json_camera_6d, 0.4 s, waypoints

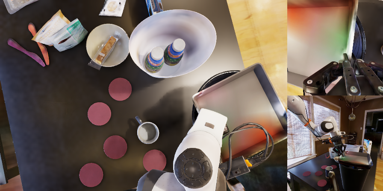R 187 104 858, 30 -9 95, -85 43 31, 6. Camera 1153, 3 -8 -100
{"arm": {"position": [0.187, 0.104, 0.858], "rotation": [0.433, 0.900, -0.054, -0.851, 0.427, 0.305], "gripper": 0.006}}

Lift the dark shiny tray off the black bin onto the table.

{"arm": {"position": [0.120, 0.125, 0.804], "rotation": [0.432, 0.900, -0.056, -0.853, 0.428, 0.300], "gripper": 0.000}}
